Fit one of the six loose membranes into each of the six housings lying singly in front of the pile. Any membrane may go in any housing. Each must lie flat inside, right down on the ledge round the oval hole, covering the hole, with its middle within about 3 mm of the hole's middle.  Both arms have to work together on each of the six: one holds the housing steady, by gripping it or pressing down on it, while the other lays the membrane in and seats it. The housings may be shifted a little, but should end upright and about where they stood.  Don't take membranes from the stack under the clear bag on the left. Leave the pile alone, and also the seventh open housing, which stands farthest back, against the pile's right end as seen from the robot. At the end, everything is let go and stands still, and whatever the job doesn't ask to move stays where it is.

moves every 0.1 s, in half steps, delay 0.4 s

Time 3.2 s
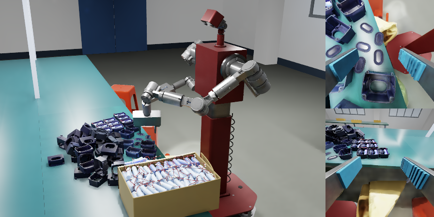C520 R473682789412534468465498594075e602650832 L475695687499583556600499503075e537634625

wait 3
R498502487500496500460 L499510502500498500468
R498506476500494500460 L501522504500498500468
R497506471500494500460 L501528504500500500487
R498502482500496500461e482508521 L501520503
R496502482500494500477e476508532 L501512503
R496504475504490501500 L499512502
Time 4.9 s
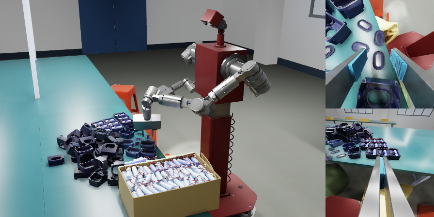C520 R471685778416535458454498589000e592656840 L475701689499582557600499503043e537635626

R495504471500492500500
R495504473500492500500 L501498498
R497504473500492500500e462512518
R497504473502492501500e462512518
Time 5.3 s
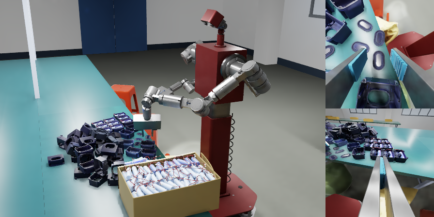C520 R470686772419535453449498586000e586659843 L475701689498582557600500503043e537635626

R497502473502492501500 L499498502
R495502473501492498500 L500500500
R495504473500492500500 L501502498
R495504473500492500500 L501504498
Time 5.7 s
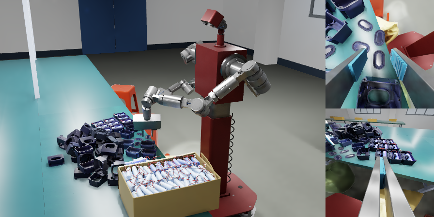C520 R470687766422536448444498583000e580661846 L475701689498582557600500503043e537635626

R497504473500492500500
R495502473502490501500
R497504473500492500500 L500498500
R497504473500492500500
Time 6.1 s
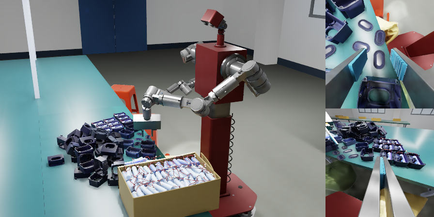C520 R469688760425536444440498580000e572664847 L474701689498582557600500503043e537635626

R495504473500492500500
R494502475502492501500 L499498502
R497502473503492499500
R495504471501492498500
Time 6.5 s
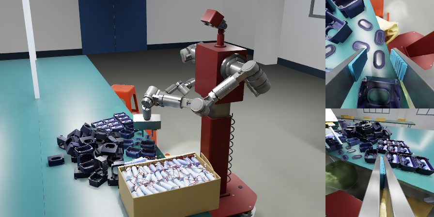C520 R468688754429536440435498576000e565666848 L475701689498582557600500504043e537635626

R495504473500492500500
R496504475500492500500
R497504473500490500500
R495504473500492500500
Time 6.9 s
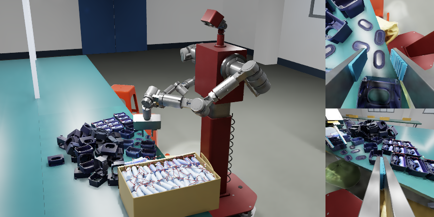C520 R467689748433537436430498572000e558668848 L475701689498582557600500504043e537635626

R495502473500492500500 L499498502
R495502473500492500500
R494502475500492500500
R497504473500492500500
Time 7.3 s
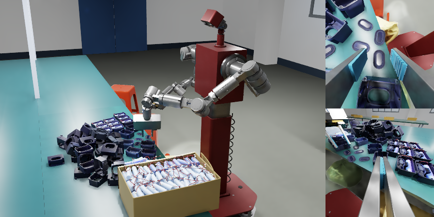C520 R466690743437538432426499567000e551669848 L475701689498582557600500504043e537635626

R497504471500492500500
R495502473500492500500
R495502473500492500500e459496496
R495502473500492500500
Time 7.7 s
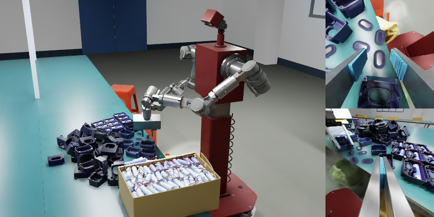C520 R465691737442538428422499563000e544670847 L474701689498582557600500504043e537635625

R495502473502490501500
R497502473502490501500
R495502473500492500500
R495502473500492500500
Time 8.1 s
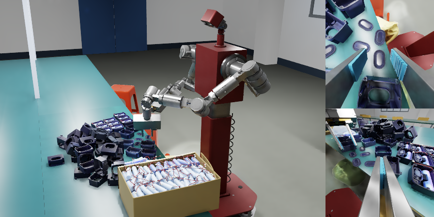C520 R465692731446538425419499558000e536670845 L474701689498582557600500504043e537635625

R497502473500492500500
R497502473500492500500
R495504473500492500500
R495502473500492500500
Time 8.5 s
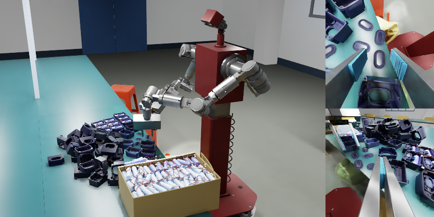C520 R464692725451538422415499552000e529669844 L474701689498582557600500504043e537635625

R495502471501492498500
R495502473500492500500
R497502473500492500500
R497504473500492500500
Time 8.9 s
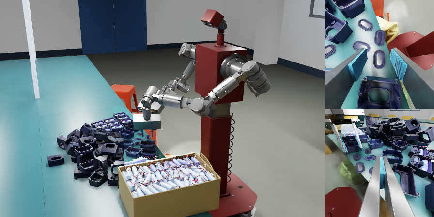C520 R463693719456539419412499547000e522668841 L474701689498582557600500504043e537635625

R495504473500492500500
R497502473500492500500e462484487
R497500471500492500500
R497500471502492501500
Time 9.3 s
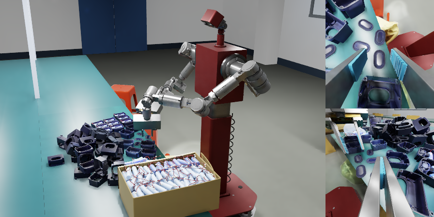C520 R462694714461539417409499542000e515666838 L474701689498582557600500504043e537635625

R498500482
R498500482500496500500
R497504478500494500500
R496502475500492500500
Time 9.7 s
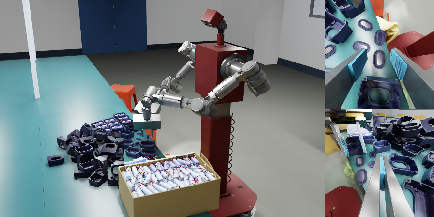C520 R462695708466540415407499537000e509664835 L474701689498582557600500504043e537635625

R497500484
R496502486500496500500
R498502482500494500500
R498500482
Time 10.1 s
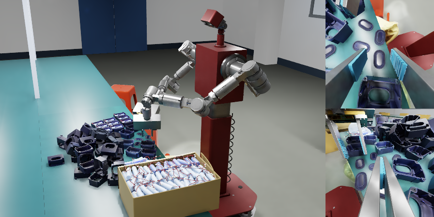C520 R461695704470540414406499533000e504662832 L474701689498582557600500504043e537635625

R497500484500496500500
R498502487
R499500491500496500500
R501500492
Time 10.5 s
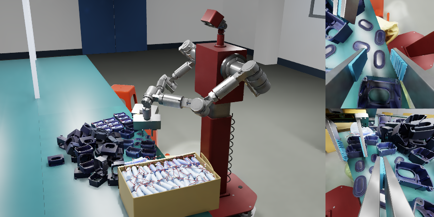C520 R461696700473540413404500529000e500660829 L474701689498582557600500504043e537635625

R497500490
R499502491500498500500
R499502491
R499500491500496500500
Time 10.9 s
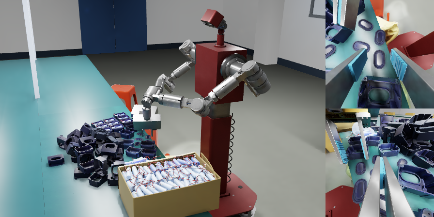C520 R461696698476540412404500527000e498658827 L474701689498582557600500504043e537635625

R501500492e487488495
R498500495
R498502495
R500500494500498500500
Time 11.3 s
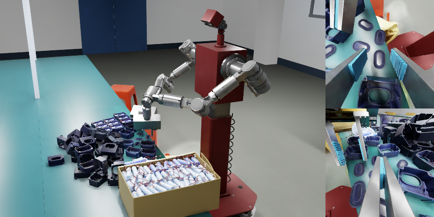C520 R460697696477540412403500525000e496657826 L474701689498582557600500504043e537635625

R499500496
R499500496
R499500496
R499500496500498500500
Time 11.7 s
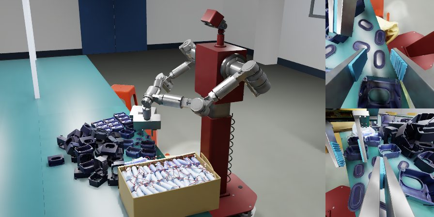C520 R460697695478541411403500525000e495656825 L474701689498582557600500504043e537635625

R499500496
R499500496
R499500496500498500500
R499500496
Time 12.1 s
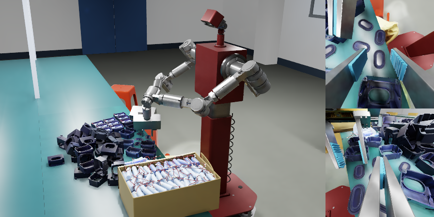C520 R460697694479540411403500523000e494655824 L474701689498582557600500504043e537635625

R498500495
R499502496
hold
hold
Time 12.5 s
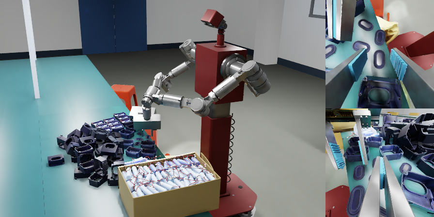C520 R460697693480541411402500522000e493654823 L474701689498582557600500504043e537635625

hold
hold
R499500502 L503512497
R496500505 L505524493
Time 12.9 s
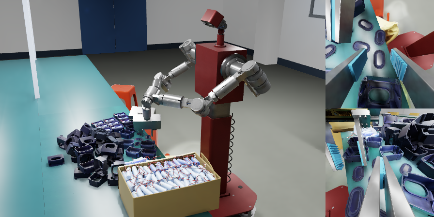C520 R460697692480541411402500522000e492654822 L474701689498582557600500504043e537635625

R497500503 L504518495
L502514501
L501518504
L499520504
L499520502
L499514502
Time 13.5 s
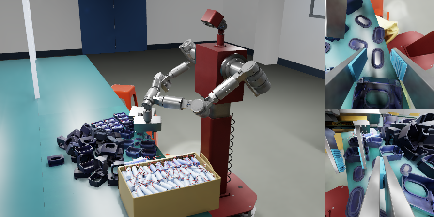C520 R460697692480540411402500522000e492654822 L475704688498582557600499504043e537637626

L500510500
L500508500
L500508500
L500506500500500500479
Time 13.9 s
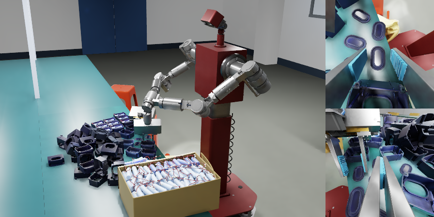C520 R460697692480540411402500522000e492654822 L475708688498582557600499503043e537637627

L500504500500500500479
L500502500500500500492
L500502500500500500493
L501502498500500500493
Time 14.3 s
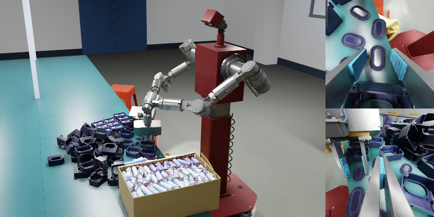C520 R460697692480540411402500522000e492654822 L475710689498582557600500504037e537638628

L501500496500500500493
R498502493 L503488499
R497502484 L502476501
R498500480 L500472500
R500498487 L499482497
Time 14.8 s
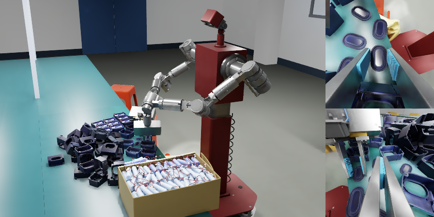C520 R460697692480540411402500522000e492654822 L475710689498582557600500504030e537638628

R500498489 L499482497
R497500484 L500476500
R498500482 L500474500
R497498480 L497478490499494502490
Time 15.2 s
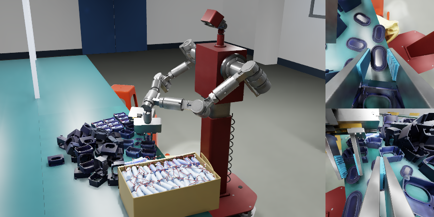C520 R459697690480540411402500522000e492654820 L475706689498582557600500504030e537637626

R496498475 L495478485500488500490
R498498476 L491488478500484500490
R498498480 L486494474500480500490
R497498484 L488500474498482499490
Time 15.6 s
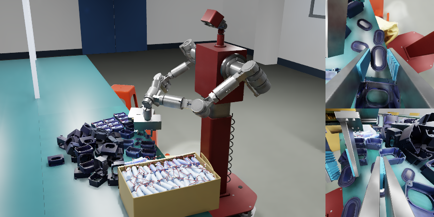C520 R458697687480541411402500522000e491654817 L475702689498582557600500504030e537636625

R498500482 L490500475497482501490
R498500482 L488498474499478502490
R498500482 L488500473500480500490
R496500482 L488500473500480500490
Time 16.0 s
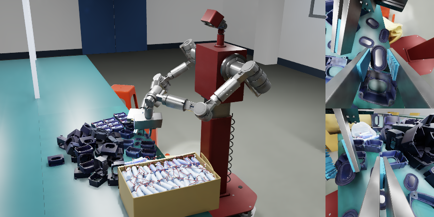C520 R457697683480541411402500522000e490654812 L473698684491582556599499517030e540639618

R496498482 L488500473500478500490e519522488
R498498482 L490500473500480500490e518524491
R498500482 L490500475500480500490
R498500482 L488500473500480500490
